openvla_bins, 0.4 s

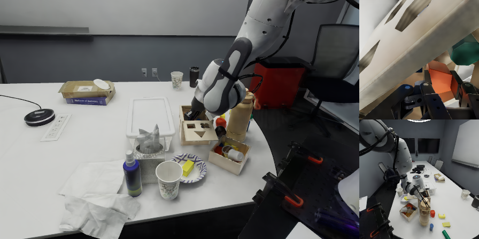R 48 10 937, -31 63 71, -66 39 -64, 31. Camera 605, 4 -83 -56

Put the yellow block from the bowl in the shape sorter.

140 112 104 128 128 128 129
